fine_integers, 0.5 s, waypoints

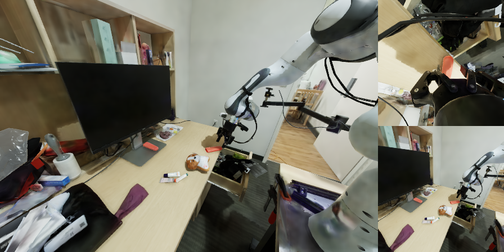R 469 -315 46, 20 27 -94, -81 59 0, 66. Camera 268 378 520, 49 -74 -45, -82 -57 4
46866,-31508,4643,-12791,25242,2239,6647

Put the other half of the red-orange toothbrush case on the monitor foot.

47820,-30853,1039,-12852,25128,2273,6560
